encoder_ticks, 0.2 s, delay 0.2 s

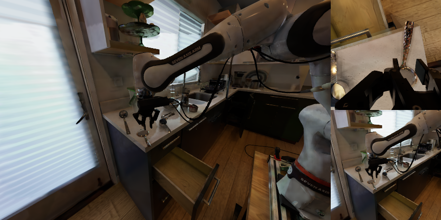R joints 26 26 -1 -90 -3 118 45, 626 285 89, 3 -3 -100, 33 94 -2, 32. Camera 234 582 377, 62 -69 -37, -74 -67 1
2341,2343,2040,1022,2014,3388,2559,32

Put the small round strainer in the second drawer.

2331,2397,2043,1115,2046,3343,2583,32
